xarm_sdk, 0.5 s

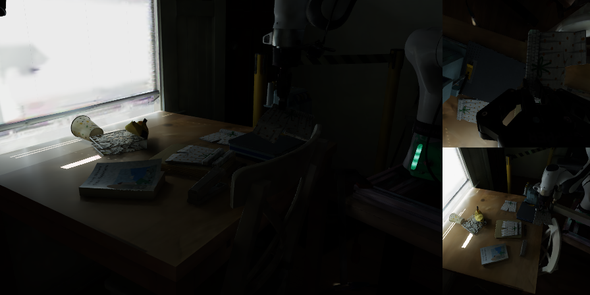R 330 272 199, 1 2 -100, -56 83 1, 19. Camera -438 1104 449, 75 -58 -33, -62 -79 0
arm.set_servo_cartesian([329.7, 271.9, 198.7, 179.3, 1.4, -146.0])
arm.set_gripper_position(183)

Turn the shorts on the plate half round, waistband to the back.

arm.set_servo_cartesian([330.3, 266.2, 201.8, 180.0, -0.3, -88.3])
arm.set_gripper_position(0)
